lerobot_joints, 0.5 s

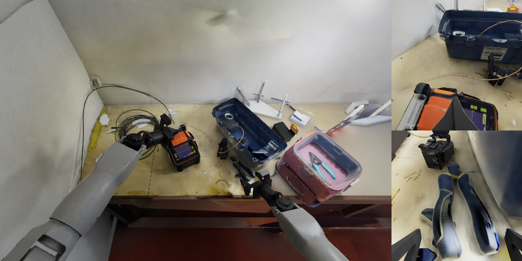R joints 5 -22 20 71 -22 4 16, 528 -194 16, 79 44 -43, 43 -89 -13, 90. L joints 18 34 -33 -78 26 9 32, 663 148 215, 57 -71 -41, -78 -62 0, 0. Torso joints -122. Base. Head 0 54. Camera 162 60 913, 59 1 -81, 0 -100 -1
{"right_j1.pos": 5.5, "right_j2.pos": -22.2, "right_j3.pos": 20.2, "right_j4.pos": 70.6, "right_j5.pos": -22.1, "right_j6.pos": 4.4, "right_j7.pos": 15.5, "right_grip.pos": 100, "left_j1.pos": 17.7, "left_j2.pos": 34.5, "left_j3.pos": -33.3, "left_j4.pos": -77.7, "left_j5.pos": 26.1, "left_j6.pos": 8.8, "left_j7.pos": 31.7, "left_grip.pos": 0, "t1.pos": -122.2, "forward.pos": 0.0, "left.pos": 0.0, "turn_left.pos": 0.0, "pan.pos": 0.0, "tilt.pos": 54.2}

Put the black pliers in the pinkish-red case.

{"right_j1.pos": 5.4, "right_j2.pos": -22.1, "right_j3.pos": 20.2, "right_j4.pos": 70.6, "right_j5.pos": -21.8, "right_j6.pos": 4.6, "right_j7.pos": 15.0, "right_grip.pos": 53, "left_j1.pos": 17.7, "left_j2.pos": 34.5, "left_j3.pos": -33.3, "left_j4.pos": -77.7, "left_j5.pos": 26.1, "left_j6.pos": 8.8, "left_j7.pos": 31.7, "left_grip.pos": 0, "t1.pos": -122.2, "forward.pos": 0.0, "left.pos": 0.0, "turn_left.pos": 0.0, "pan.pos": 0.0, "tilt.pos": 54.2}
